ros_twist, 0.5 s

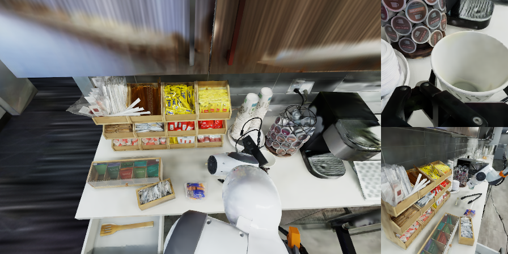R 555 -359 164, 31 -80 -51, -94 -35 -3, 81. Camera 160 -2 943, 61 0 -79, 1 -100 1

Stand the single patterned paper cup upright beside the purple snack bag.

twist: {linear: {x: 0.009, y: 0.215, z: -0.004}, angular: {x: 0.00, y: 0.00, z: 0.60}}
gripper: {position: 0.080}
